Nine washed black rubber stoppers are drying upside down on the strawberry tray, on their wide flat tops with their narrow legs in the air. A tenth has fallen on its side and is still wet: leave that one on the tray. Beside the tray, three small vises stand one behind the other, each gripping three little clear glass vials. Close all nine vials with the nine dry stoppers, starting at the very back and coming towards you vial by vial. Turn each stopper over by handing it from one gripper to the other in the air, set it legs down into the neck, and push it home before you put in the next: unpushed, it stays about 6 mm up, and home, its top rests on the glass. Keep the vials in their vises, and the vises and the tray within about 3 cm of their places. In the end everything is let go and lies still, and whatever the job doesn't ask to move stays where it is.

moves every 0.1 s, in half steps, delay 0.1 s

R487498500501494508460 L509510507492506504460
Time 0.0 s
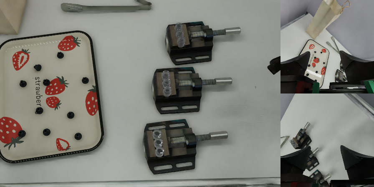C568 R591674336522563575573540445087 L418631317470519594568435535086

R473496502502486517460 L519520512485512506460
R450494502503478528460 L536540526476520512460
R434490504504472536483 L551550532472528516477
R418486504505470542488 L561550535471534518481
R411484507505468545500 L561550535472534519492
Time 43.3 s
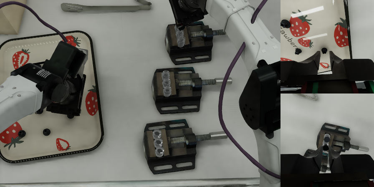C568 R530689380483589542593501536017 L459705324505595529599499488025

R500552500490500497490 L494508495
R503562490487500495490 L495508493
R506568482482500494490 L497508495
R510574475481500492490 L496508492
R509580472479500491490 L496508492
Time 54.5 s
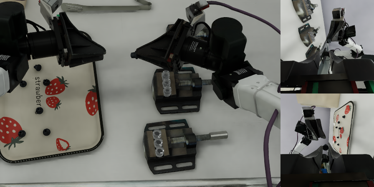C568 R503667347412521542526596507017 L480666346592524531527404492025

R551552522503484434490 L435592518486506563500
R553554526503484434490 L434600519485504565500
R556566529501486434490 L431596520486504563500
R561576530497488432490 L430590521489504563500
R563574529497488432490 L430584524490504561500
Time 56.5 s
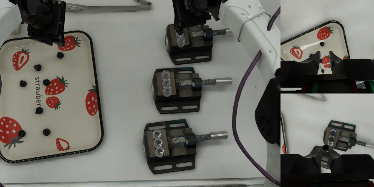C568 R528684375472585544593513533017 L449693368517592534598488484025

R517526495497494475490 L493548509498500522500
R514524495496494476490 L497546508498500519500
R512522491495494481490 L499540507497500513500
R510520490493496487490 L498538503495500509500
R510518490493496489490 L497538500493500505500
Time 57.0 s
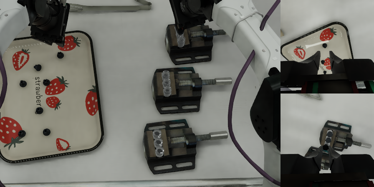C568 R529686376480587546594504535017 L448695369509593536598497483025

R510516490492496491490 L500538500493500505500
R509516489492496491490 L501538498493498502500
R507514491492498494490 L501534498493498502500
R505510491495498496490 L502522497
R501502496 L502506497
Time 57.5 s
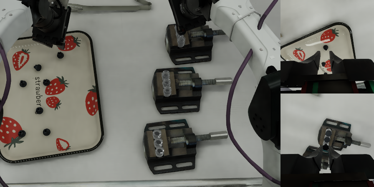C568 R530688375482589543593501536017 L448700369507594533598499483025

hold
hold
hold
R497496500
hold
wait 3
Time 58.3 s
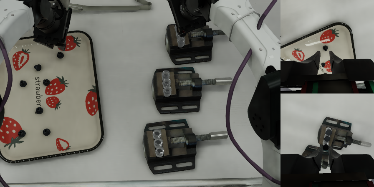C568 R530688374483589542593501537018 L448700369507594533598499483025

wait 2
R498502499500500500490 L500506497499500502500
R498506496497500500490 L500512497496500502500
R500510497 L499520494494500501500
R500514497496500499490 L499530494492502501500
R500518497 L499534492490502503500
R500520497 L499540492490502503500
R500524497494500498490 L499538492490502503500
R500530497494500498490 L499534492490502503500
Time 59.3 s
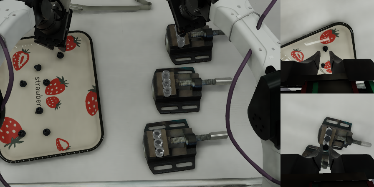C568 R530688374483589542593501537018 L448702369507595531599499483025

R500534497491500498490 L498528493492502501500
R500538497491500498490 L499526494493502502500
R501542498490500497490 L499522494493502502500
R501542498492500497490 L499520494493500502500
R505546491488500496490 L499520494494502501500
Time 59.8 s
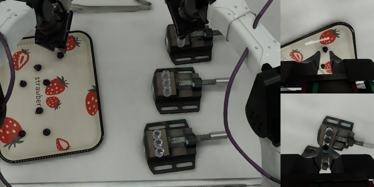C568 R530691374484590540593501537018 L448704368506595530599499483025

R508560481484500495490 L499518494
R511572473481500492490 L500508497
R513580467478500493490
R514580463476500492490
R516578460476500492490
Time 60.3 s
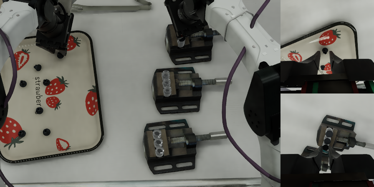C568 R530694374484591538593501537018 L448706368506596528599499483025

R517582455475500490490
R519588454473500489490
R519592449470500489490
R521598448469500488490
R522602443467500487490
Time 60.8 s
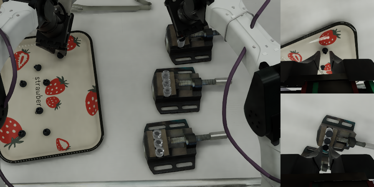C568 R530694374484591538593501537018 L448706368506596528599499483025

R523606442467502487490
R523604442467502487490
R523604442467500487490
R523604442464500487490
R523604442464500487490
R523604442464500487490
R523604442464500487490
R523604442464500487490
R523604442464500487490
R516578457475500490490 L500500500500498500476
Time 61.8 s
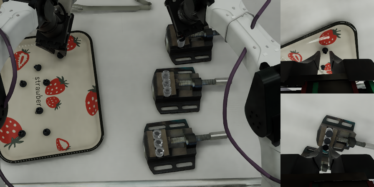C568 R530694374484591539593500537018 L448706368506596528598499483025

R511552470484500495490 L500500500500498500476
R511552470484500495490 L500500500500498500485
R507526485494500498490 L500500500500498500491
R500500500503500502490 L500500500500500500491
L500500500500500500491
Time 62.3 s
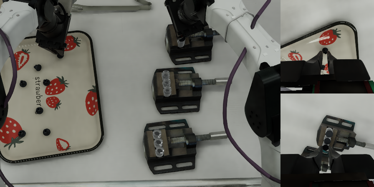C568 R530694374484591539593500537018 L448706368506596528598499483010

hold
hold
R498502499502500501516 L500490503503500500491
R498502499502500501516 L502478504506500499491
R500486500503500502515 L502462507510500497491
R500466497506500505500 L503446510512500497491
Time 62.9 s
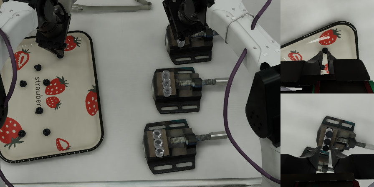C568 R530694374484590540593500537031 L448706368506596528598499483010

R498454496503502515508 L504436508511498486491
R495448493500504526508 L506426505510498475491
R491442485495508539506 L516408500509496459491
R485444473490510548500 L524392496508494448491
R481448462487512556500 L534384486508492441491
